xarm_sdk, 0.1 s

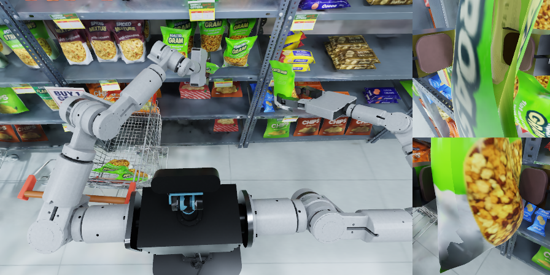R 570 -454 107, 72 50 -48, 50 -85 -14, 69. L 778 -88 80, 71 -22 -67, 67 -11 74, 19. Camera -146 -30 928, 51 -3 -86, -4 -100 1
right.set_servo_cartesian([569.8, -454.5, 107.5, -163.5, -60.2, 16.0])
right.set_gripper_position(577)
left.set_servo_cartesian([778.2, -87.5, 79.9, 132.3, 4.0, 76.1])
left.set_gripper_position(160)

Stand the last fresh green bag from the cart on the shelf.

right.set_servo_cartesian([568.9, -452.4, 108.4, -163.3, -60.4, 15.9])
right.set_gripper_position(465)
left.set_servo_cartesian([784.2, -89.1, 68.0, 132.6, 4.7, 76.1])
left.set_gripper_position(107)
